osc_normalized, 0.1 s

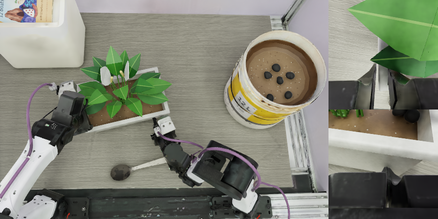R 295 -12 49, 90 40 -14, 41 -91 3, 0. L 270 217 106, 51 -2 -86, 24 -96 17, 15. Camera 3 0 1054, 31 -4 -95, -1 -100 4

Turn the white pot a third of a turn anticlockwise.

[0.001, 0.002, -0.001, 0.005, 0.002, 0.001, 1.00, 0.000, 0.000, 0.000, 0.000, 0.000, 0.000, 1.00]
